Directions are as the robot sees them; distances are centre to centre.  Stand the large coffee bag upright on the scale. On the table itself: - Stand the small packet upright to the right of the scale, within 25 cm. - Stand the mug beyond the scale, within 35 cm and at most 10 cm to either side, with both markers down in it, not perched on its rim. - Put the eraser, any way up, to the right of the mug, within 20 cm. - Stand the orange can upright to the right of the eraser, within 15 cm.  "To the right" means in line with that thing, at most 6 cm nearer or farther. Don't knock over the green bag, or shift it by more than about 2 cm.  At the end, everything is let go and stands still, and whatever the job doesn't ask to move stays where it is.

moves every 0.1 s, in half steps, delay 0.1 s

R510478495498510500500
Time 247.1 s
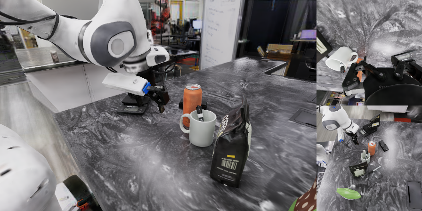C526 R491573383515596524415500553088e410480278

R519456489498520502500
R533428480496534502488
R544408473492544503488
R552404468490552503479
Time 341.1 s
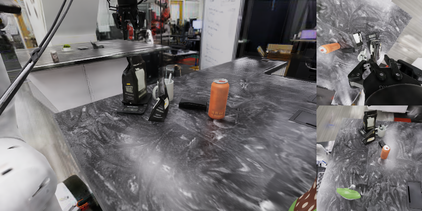C526 R470519439500600500408500539046e436477328

hold
hold
hold
hold
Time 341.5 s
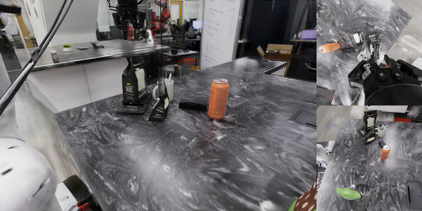C526 R470519439500600500408499539046e436477328

hold
hold
hold
hold
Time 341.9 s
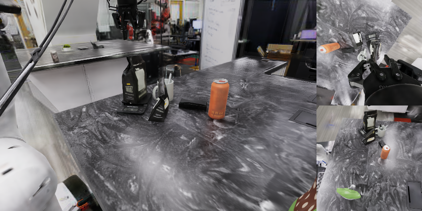C526 R469519439500600500408499539046e436477328

hold
hold
hold
hold
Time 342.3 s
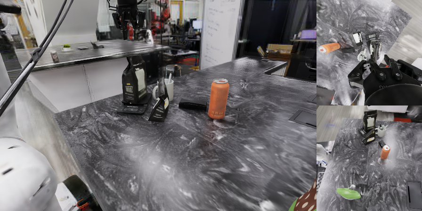C526 R469519439500600500408499539046e436477328

done
